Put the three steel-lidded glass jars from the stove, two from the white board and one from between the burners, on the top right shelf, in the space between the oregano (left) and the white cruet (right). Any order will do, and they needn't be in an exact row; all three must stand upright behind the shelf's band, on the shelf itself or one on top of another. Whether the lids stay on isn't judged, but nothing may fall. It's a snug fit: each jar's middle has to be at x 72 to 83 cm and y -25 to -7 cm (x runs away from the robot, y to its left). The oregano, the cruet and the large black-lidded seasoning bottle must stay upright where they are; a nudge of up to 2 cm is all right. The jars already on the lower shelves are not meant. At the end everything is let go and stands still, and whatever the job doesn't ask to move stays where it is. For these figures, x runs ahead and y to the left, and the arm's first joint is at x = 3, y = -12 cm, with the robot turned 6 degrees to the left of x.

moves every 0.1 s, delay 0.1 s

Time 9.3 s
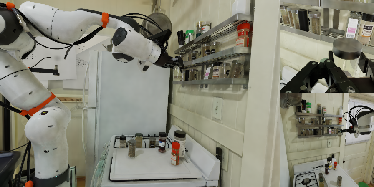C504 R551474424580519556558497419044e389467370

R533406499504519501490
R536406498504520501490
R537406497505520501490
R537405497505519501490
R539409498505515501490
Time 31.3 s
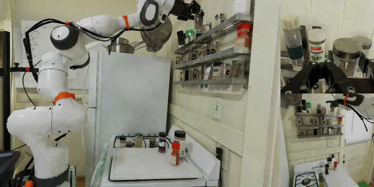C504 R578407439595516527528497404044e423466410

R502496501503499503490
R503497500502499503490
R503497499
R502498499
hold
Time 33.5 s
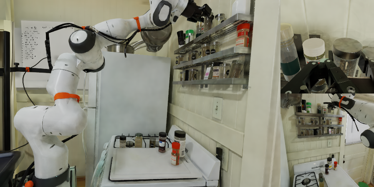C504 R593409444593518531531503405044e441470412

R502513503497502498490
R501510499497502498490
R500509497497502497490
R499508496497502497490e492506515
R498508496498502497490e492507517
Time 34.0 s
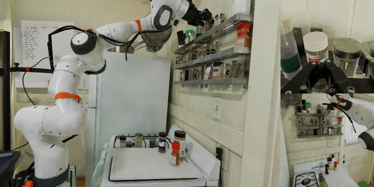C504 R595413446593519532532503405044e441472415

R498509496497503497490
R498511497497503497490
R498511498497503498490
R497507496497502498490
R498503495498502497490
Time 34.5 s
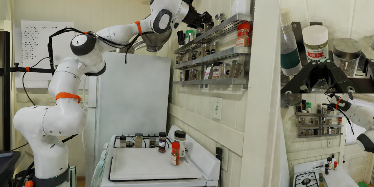C504 R595416446593519531531503405044e440473418

R498503495498502497490
R499503495498502498490
R499503495498503498490
R499503496498503498490
R499503496498502498490
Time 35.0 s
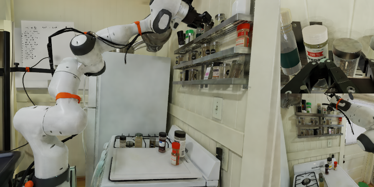C504 R595416445593518531531502405044e439473418

R500503498498502498490
R500503498
R501503499
R501503499
R501503499
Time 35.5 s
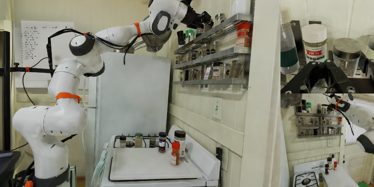C504 R594416445594517529529500404044e438473420

R501503499
R501503500
R501503500
R501503500
R501503500500499501514
R501503500500499501508
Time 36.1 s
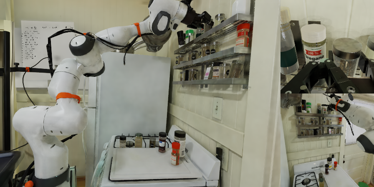C504 R594416445594517529529500404044e438473420

R501503500500499501508
hold
R498495504
R497494505
R498494505
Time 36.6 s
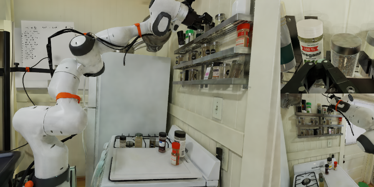C504 R595418444594518528529500404051e438473420

R498494504
R499494502
R499496501
R500498500
hold
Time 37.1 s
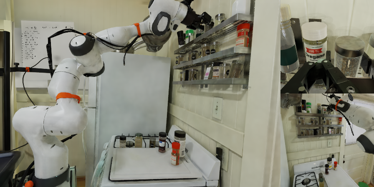C504 R594417445594517529529499404051e438473420

hold
hold
hold
hold
hold
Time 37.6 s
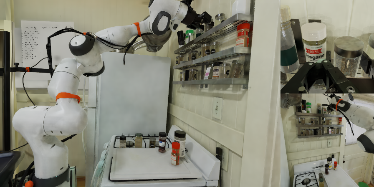C504 R594417445594517530530500405051e437473419

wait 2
R494499497
R487499495
R476498492
R466500490
R452503486
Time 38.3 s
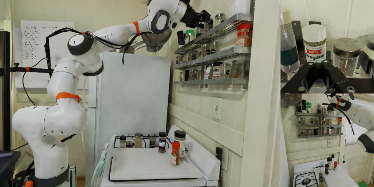C504 R591415444594517530530499405051e434472419

R443506481e439502511
R433515481499497502500e429503507
R427523481497494503500
R432544490493484505500
R438561499491475507500
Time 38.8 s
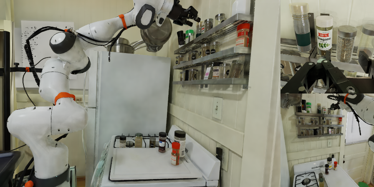C504 R571416441591520537538498408051e417470418

R454576507488468509500
R466584512487465511500
R475587518486463511500
R479588523485462511500
R480589526484461511500
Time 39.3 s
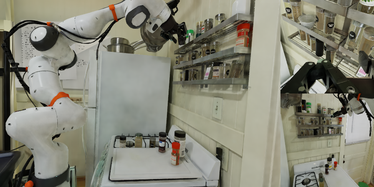C504 R555442446565540565574490433051e405467409

R479592527481462511500e530482459
R479593527479464510500e534485462
R479594530477465509500
R480593531476466507500
R480592531475468506500
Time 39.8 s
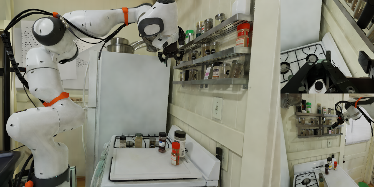C504 R547476457524564573597489478051e415462398

R480591531473471504500
R480590531472472502500
R480589531471475500500
R482589531471477498500
R485589532471479495500
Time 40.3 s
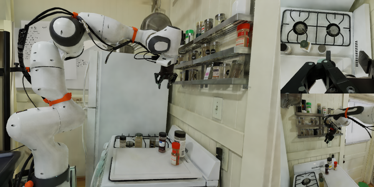C504 R538513469497590544597493521051e430462392

R485591534472481494500
R486593533474483494500
R486595532477485495500
R489595529482488496500e556518502
R491595526486490497500e551521509
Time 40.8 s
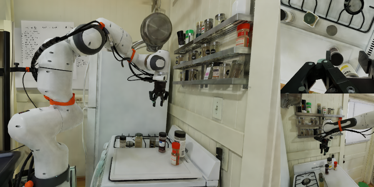C504 R533541477498599512591497542051e445464388

R493593519490493498500
R494589514493495498500
R495580510495496497500
R495572507497497497500
R494557506498498497500
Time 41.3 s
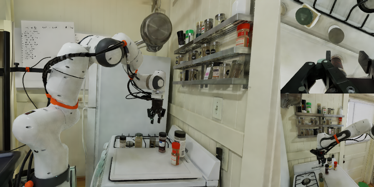C504 R532570481498600502587501549051e461471390

R493545506498498497500
R493529505498498497500
R492519505498498497500
R492513505498498496500
R492510505498498496500
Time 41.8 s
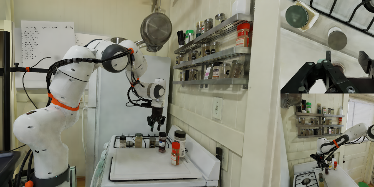C504 R533581481497600502587502549051e466475390

R492510505498498496500
R492511504498498496500
R492510503498499497500
R494506500
R498502498
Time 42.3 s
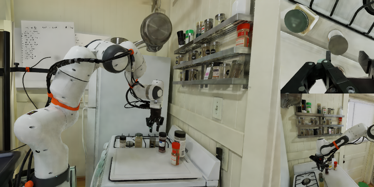C504 R531585484499600501587501550051e466475391

R501498496
R502497496
R501497497
R499498499
hold
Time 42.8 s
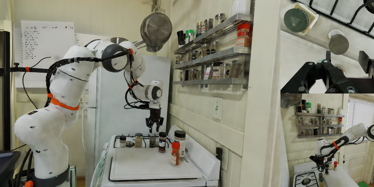C504 R531584483500600500587500550051e465474392

hold
hold
hold
hold
R498508502500500501514
R497515503500500501514
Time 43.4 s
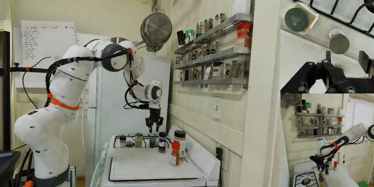C504 R531584482500600500587500550053e465474392

R497524504500500501511
R498532505
R499536506
R500538506
R501534506
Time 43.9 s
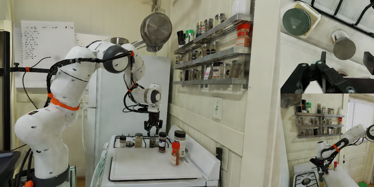C504 R529591482500600499587500550066e467475393

R502530507
R502521507
R502514507
R502508506
R503506506
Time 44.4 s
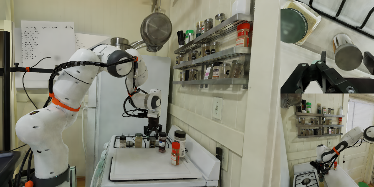C504 R529599482500600499587501550066e471478393

R503505506
R503505505
R503504505
R503502504
R502501502
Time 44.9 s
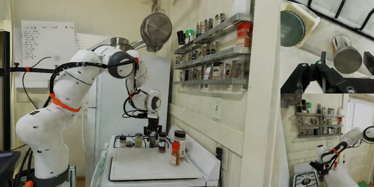C504 R529600483500600499587500550066e472479394

hold
hold
hold
hold
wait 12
R499499499500500500460
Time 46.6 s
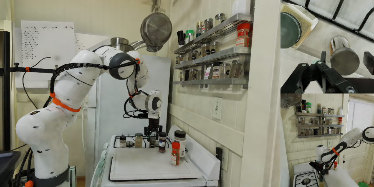C504 R530601484499600500587500550066e472480394

R499499499500500500460
R499499499500500500460
R499499499500500500460
R499499499500500500460
R499499499500500500460
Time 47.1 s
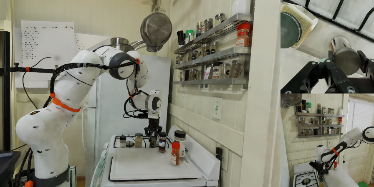C504 R530601484500600500587500550044e472480394

R500499499500500500460
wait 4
R500490499
R500482499
R499467500
R499455501
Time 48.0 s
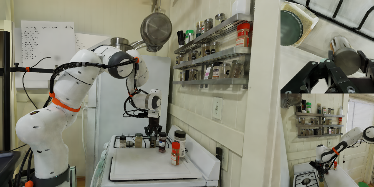C504 R530597483500600499587500549044e470478393

R496449495501501501490
R494448490501503501490
R487463474501508501490
R481479461501513500490
R475493449500516500490e436470496
